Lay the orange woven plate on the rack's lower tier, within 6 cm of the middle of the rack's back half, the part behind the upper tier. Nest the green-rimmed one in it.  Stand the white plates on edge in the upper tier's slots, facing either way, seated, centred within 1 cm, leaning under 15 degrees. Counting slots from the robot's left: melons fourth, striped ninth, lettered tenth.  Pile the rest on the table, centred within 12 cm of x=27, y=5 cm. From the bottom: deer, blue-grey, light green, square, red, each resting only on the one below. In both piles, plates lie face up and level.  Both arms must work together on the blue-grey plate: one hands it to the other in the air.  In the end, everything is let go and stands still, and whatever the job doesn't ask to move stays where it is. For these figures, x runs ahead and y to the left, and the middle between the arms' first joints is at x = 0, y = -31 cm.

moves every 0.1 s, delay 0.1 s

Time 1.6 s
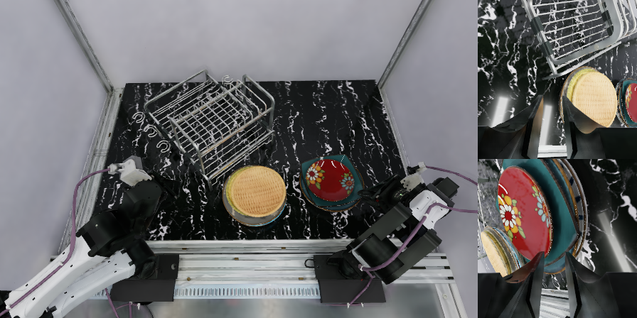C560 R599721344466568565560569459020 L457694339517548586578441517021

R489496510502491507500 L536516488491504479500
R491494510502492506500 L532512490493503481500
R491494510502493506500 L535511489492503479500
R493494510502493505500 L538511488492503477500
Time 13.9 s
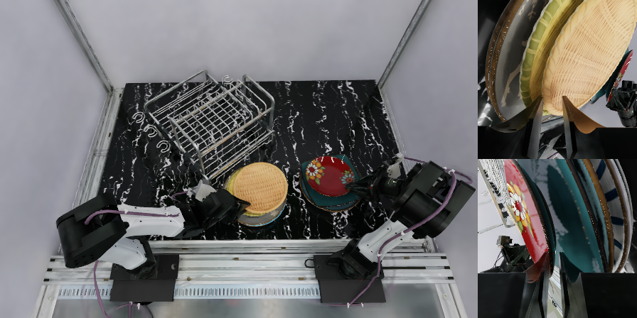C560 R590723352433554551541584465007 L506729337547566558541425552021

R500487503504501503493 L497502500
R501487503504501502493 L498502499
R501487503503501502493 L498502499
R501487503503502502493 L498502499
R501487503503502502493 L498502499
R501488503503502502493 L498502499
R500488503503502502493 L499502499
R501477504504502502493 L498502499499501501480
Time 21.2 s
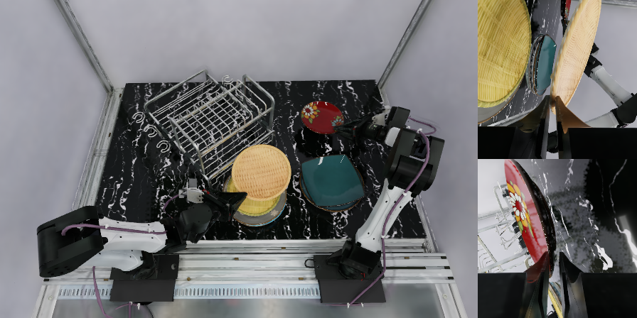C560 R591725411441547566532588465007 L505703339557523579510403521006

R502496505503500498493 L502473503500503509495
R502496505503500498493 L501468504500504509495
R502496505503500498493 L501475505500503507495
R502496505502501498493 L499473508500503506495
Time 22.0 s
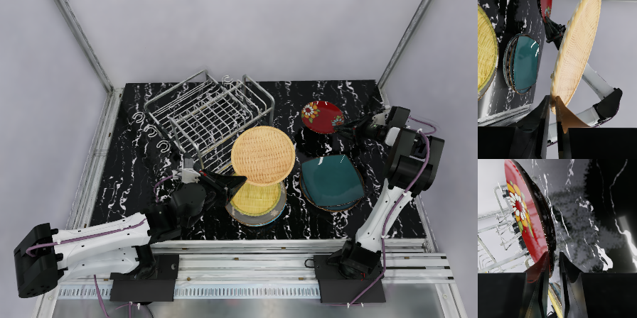C560 R591725411442547566532588465007 L503682343558522578515403517006

R501497504 L495469515501504504495
R502496504502500498493 L492466521500504504495
R502497504 L495470515501503503495
R502496504 L494472517500504502495
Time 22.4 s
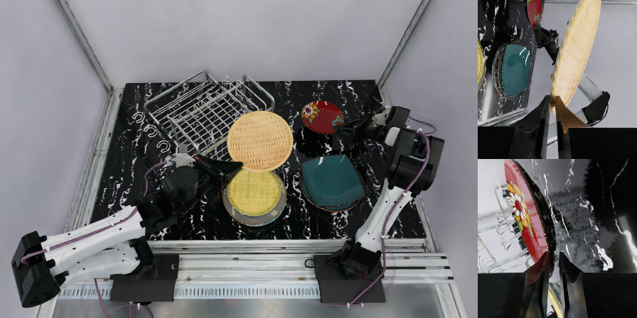C560 R591725411442547566532588465007 L500673349557521579516402515006

R501497503 L493477520499505503495
R501498503 L488475528499505503495
R501498503 L484475535499503503495
R501498503 L485477533499504502495
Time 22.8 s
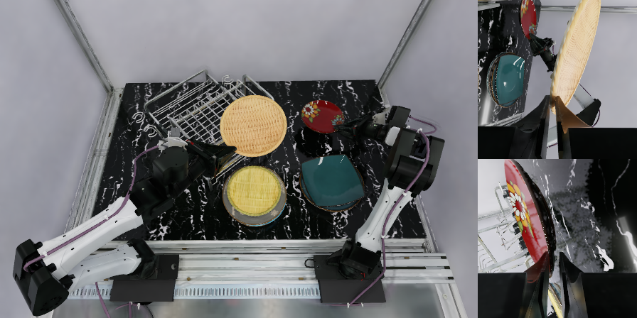C560 R591725412442547566532588466007 L495667358556522580517403515006

R501498503 L485481532498506502495
R501498503 L491487521498506502495
R501498502 L490489521498506501495
R501499502 L488489522498506501495
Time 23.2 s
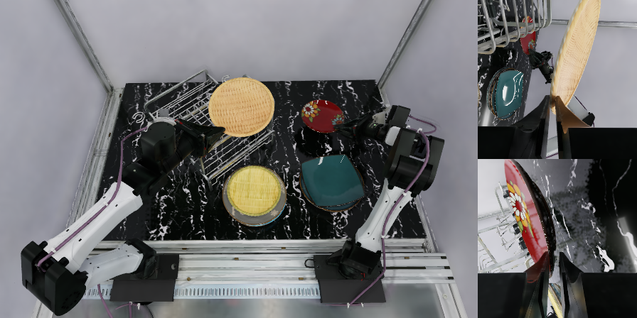C560 R591724412442547567532588466007 L489664368554525580519403517006

L483487530498506500495
L485486526499504500495
L486487524499504500495
L486488523499506500495
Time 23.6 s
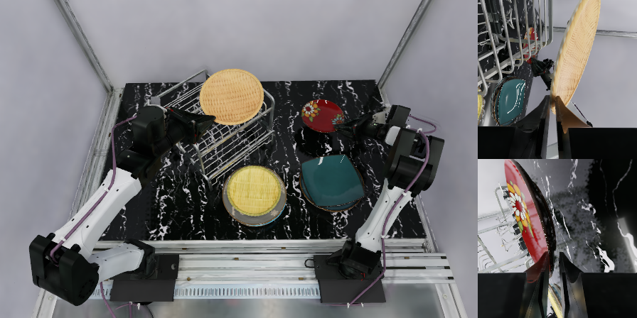C560 R591724412442547567533588466007 L482663377553527580519404520006

L482487529499505499495
L482489526499503499495
L483490525498504499495
L484489524498506499495
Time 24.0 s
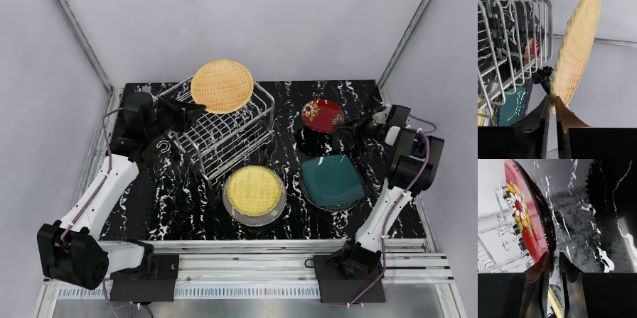C560 R591724412442547567533588466007 L475663386553529580519404522006

L479487531499505499495
L481490525499504500495
L482494524498504500495
L483495524497506500495
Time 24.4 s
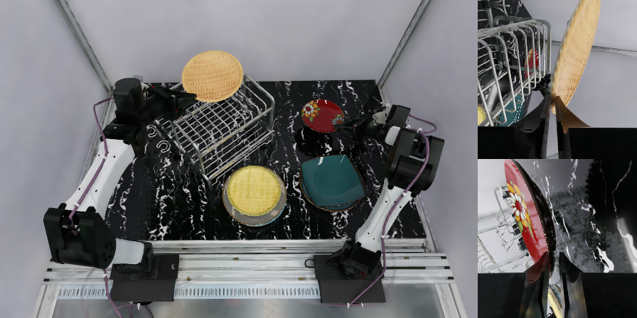C560 R591725412442547567533588466007 L468662395552530580519405523006

L478494531497505499496
L481495525498504499495
L481499523497504499495
L482502523497506500495
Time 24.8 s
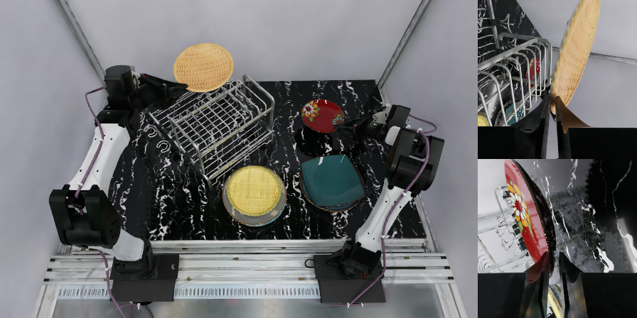C560 R591725412442547567533588466007 L461662404551532580519405525006

L478501529497506500495
L481501524497505500495
R500504500 L481507521496505500495
R501509501 L483511520495506500496
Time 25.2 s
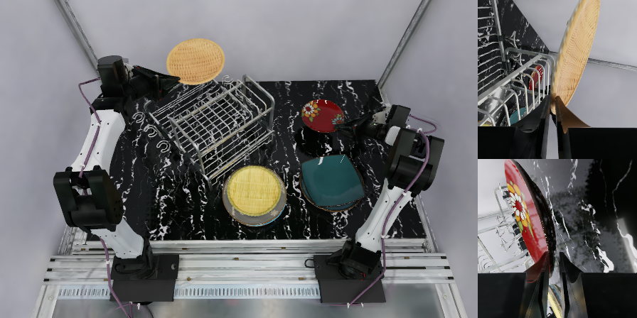C560 R591724412442547567533588467007 L454664414551535579521406528006

R501514501500499499493 L481512526496507500495
R500514499 L484511520496506500496
R500516499498498500493 L484518517495506500496
R500517500 L486523514494508501495
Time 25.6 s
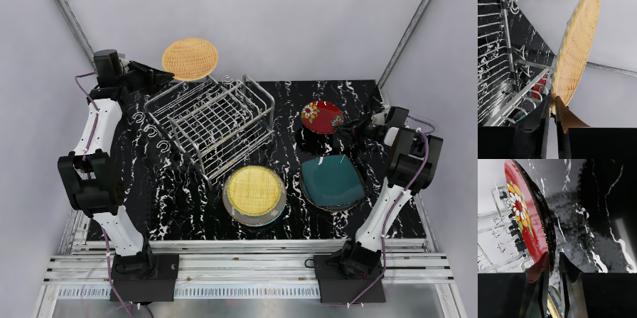C560 R592728413442548566534588467007 L448670422551538577523408531006

R501520500499498499493 L486525519494509501496
R500522499498498499493 L486533519494509502495
R500521498498497499493 L488541514492510502496
R500518499 L492544509491510502496
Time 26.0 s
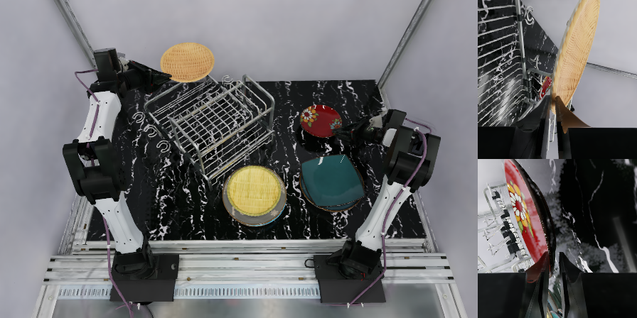C560 R592734413442549565536587466007 L443680430553544573528410533006

R500511499 L497528503494510501496
R499510498 L499527500495510501496
R499509498499499500493 L501525497495510501496
R499509498 L501525498496510500496
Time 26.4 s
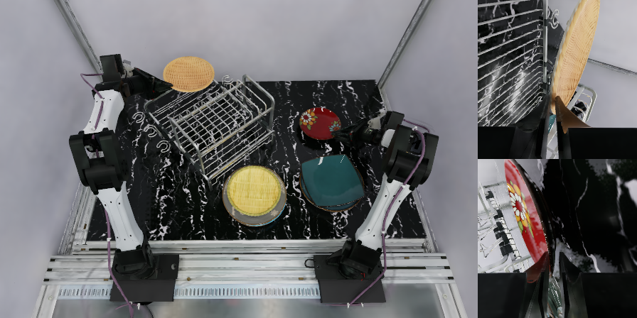C560 R592737413441550564537587467007 L442691432554550568534414537006

R499509498 L501526498495509500496
R499508498499499500493 L502524495494509499496
R500507499 L503518494495508498496
R500506499 L503512494496508498496
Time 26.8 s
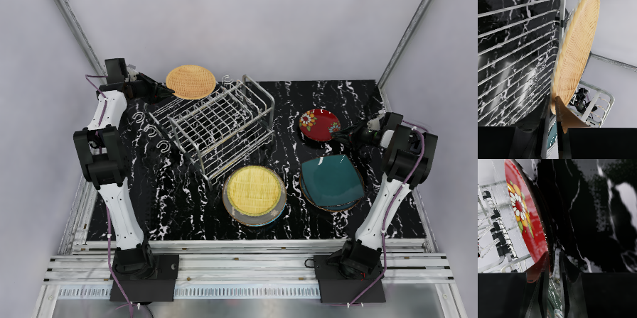C560 R592739413441550564537587467007 L442700433555555563540417538006

R499505498 L504508494497507497496
R499505497 L504507494497507497496
R499505497 L504508494496506496496
R499506497 L505508494496506496496
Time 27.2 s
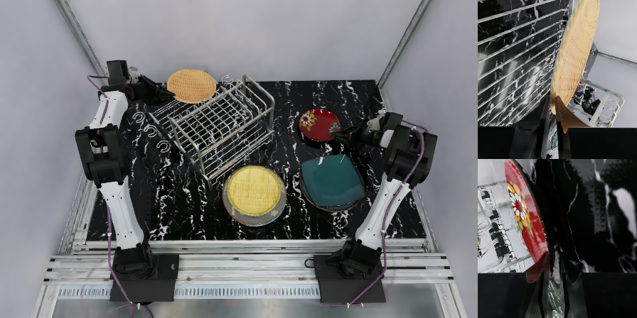C560 R592739413441550564538587467007 L442703433555556562542417537006

R499506497498499501493 L505508494496506496496
R499506497 L505506494496506496496
R499505497 L505503494496506495496
R498504496 L506500494496505495496
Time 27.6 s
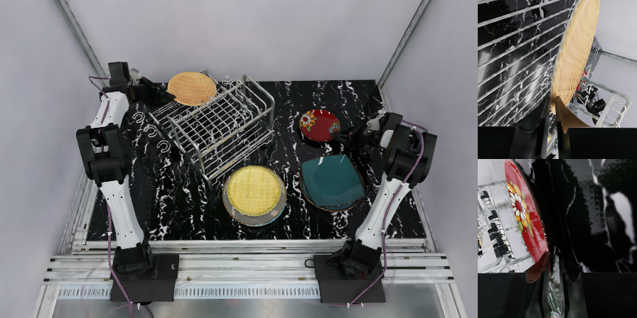C560 R593740414441550564538587468007 L441705433555557561544418538006

R498504496497500501493 L506498494497505495496
R498504495497500501493 L506497494497505495496
R498504495497500501493 L505497494497505494496
R498504495497500501493 L505497494497504494496
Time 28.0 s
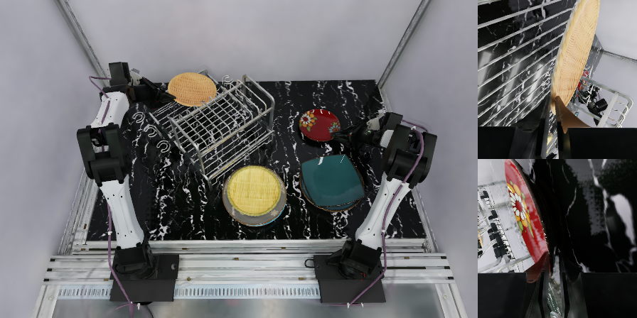C560 R593740414441550564539587468007 L441706433555558560544419537006

R498504495497500501493 L505497494497504494496
R498504495497500501493 L506497494497504494496
R498504496497500501493 L506497494497504494496
R498504496497500501493 L506497494497504494496
R498504496497500501493 L505497494497504494496
R498504496497500501493 L505497494497504494496
R498504496497500501493 L505497494497504495496
R498504496497500501493 L505498495497504495496
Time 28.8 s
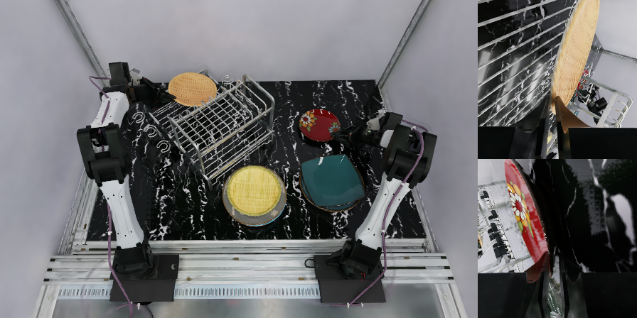C560 R593740414441550564539587468007 L442706433556557560544418537006

R498504496 L504498495497504495496
R498503496 L504497495497504495496
R499503497 L504498495497503495496
R499503497 L504498495497503496496
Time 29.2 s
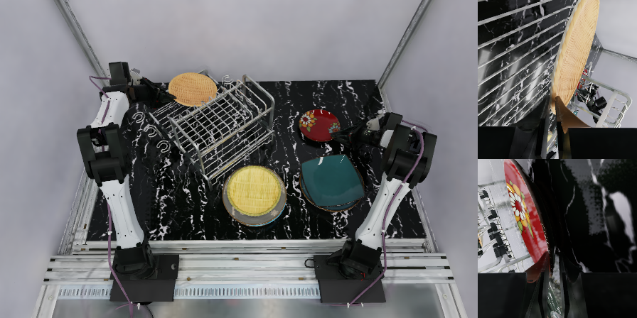C560 R592740414441550563538586467007 L442706433556557560544418537006

R499503497 L504498495497503496496
R499503497 L504498495497503496496
R499503497 L504498495497503496496
R499503497 L504498495497503496496
R499503497 L504498496498503496496
R499503498 L503498496498503496496
R499503498 L503499496498503496496
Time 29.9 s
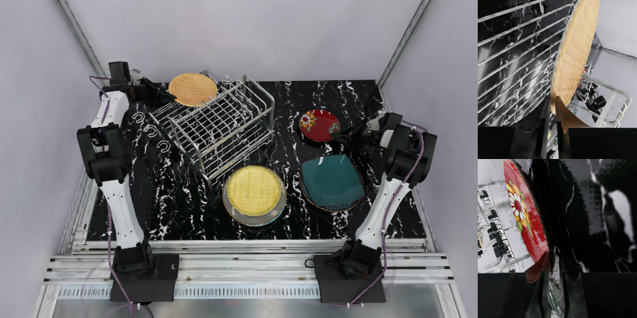C560 R592740413441550563538586467007 L442705432557557559543418538006

R499503498 L503499497498503496496
R499503498 L502499497498502497496
R499503498 L502499497498502497496
R499502498 L502499497498502497496
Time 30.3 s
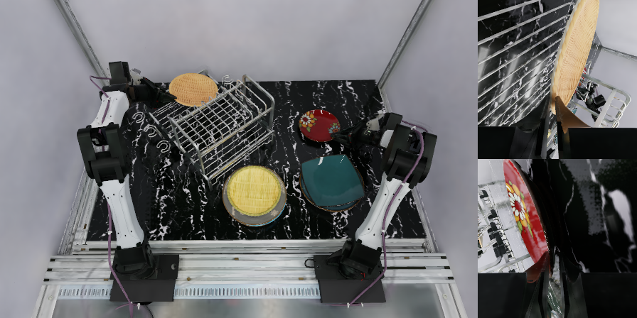C560 R592740413441550563538586467007 L442705432558557558543418538006

R499502498 L502499497498502497496
R499502498499500500514 L502506496498503497496
R499502499499500500513 L502513496497504498496
R500501499500500500512 L503523496496505499496
L503532495495506499496
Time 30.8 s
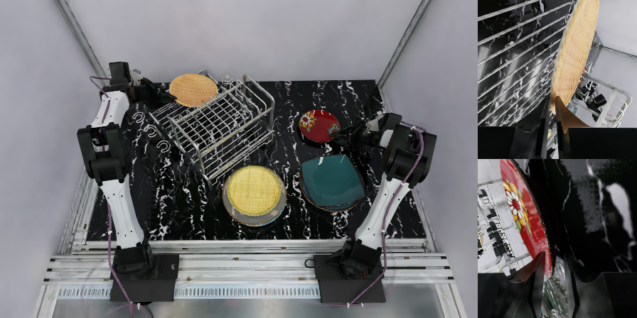C560 R592740413440551562537586465019 L442707432558558558543418538006

R506496498 L504533495495506499496
R510493494 L504530495496506499496
R515489489 L504523496497505499496
R518484485 L502518497498505499496
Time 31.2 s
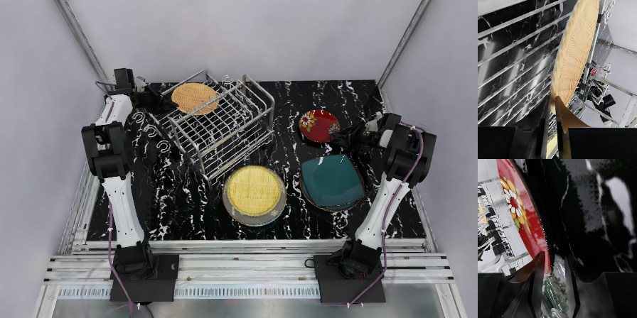C560 R591741412439552561538586465019 L442717432559561553546421540006

R520475485503501499500 L502513498499504499496
R519467487503501499500 L502510498499504498496
R515464491504500498500 L502506499499503498496
R510464494505500499500 L502502499500503498496
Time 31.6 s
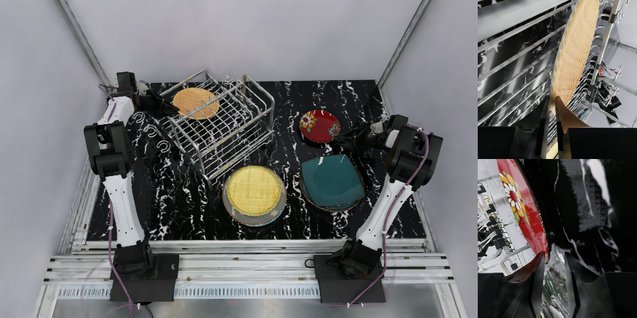C560 R595737407439553560537585462019 L442721432559562551547422540006

R508466498505500499500 L502502499499503498496
R508468501506500499500 L502502498499503498496
R509469502506501498500 L502502498499502498496
R510469504507501498500 L503502496498502497496
